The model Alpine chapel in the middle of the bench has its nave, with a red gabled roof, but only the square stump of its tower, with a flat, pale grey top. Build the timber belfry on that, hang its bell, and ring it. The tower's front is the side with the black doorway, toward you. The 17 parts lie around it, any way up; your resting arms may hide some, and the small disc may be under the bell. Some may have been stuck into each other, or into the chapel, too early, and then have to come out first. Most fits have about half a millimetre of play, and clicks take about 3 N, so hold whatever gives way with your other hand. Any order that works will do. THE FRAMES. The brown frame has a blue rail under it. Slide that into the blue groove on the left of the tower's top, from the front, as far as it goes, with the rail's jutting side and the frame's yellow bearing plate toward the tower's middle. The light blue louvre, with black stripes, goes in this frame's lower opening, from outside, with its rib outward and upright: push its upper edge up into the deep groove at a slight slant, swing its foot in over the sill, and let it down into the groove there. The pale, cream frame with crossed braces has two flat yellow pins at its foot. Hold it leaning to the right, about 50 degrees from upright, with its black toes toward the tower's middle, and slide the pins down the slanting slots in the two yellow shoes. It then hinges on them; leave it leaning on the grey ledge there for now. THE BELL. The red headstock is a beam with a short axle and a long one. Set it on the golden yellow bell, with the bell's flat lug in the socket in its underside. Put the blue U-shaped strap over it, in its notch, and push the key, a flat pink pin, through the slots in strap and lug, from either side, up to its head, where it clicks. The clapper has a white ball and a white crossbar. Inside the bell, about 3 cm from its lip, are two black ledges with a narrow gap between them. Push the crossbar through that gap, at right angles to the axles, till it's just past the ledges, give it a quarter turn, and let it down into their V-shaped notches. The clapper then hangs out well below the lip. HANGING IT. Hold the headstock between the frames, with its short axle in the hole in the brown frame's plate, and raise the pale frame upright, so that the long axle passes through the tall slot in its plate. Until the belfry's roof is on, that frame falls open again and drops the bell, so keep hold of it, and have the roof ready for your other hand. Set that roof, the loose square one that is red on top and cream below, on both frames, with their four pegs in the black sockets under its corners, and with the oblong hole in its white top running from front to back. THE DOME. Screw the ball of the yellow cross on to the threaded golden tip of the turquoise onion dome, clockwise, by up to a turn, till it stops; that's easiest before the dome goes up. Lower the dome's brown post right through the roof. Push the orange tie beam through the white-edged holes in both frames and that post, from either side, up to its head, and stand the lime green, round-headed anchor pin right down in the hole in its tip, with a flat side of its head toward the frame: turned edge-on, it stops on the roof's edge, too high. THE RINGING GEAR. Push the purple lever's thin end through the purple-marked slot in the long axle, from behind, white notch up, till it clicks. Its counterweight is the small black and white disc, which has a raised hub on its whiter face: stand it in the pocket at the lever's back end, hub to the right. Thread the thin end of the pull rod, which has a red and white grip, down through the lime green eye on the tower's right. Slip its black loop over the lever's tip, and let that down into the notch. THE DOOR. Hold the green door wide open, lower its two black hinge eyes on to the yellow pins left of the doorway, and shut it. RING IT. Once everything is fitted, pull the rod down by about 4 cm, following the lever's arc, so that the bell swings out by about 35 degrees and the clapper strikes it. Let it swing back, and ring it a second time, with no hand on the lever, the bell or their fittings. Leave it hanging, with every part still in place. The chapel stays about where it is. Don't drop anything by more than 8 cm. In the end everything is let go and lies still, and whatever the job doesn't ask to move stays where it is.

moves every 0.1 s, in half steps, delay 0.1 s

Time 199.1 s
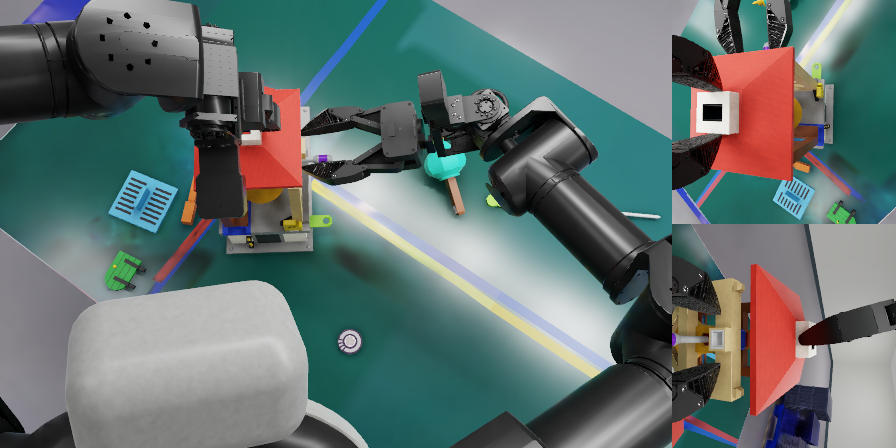C572 R484713345403526497497500600050e583671273 L468695345499597525400500497042e397598294

hold
hold
hold
R498500500
R494500501
R494500501
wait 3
L498500502
L499500504
L498506502
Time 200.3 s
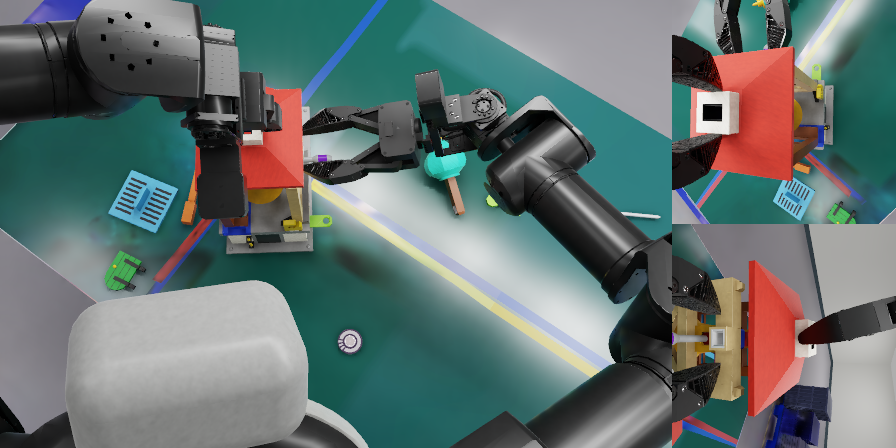C572 R483713345403526497497500600050e582671273 L468694345499597525400500497042e398598294

L498510502
L498514500
L496516499e492516512
L496516499e490516512
L499514496
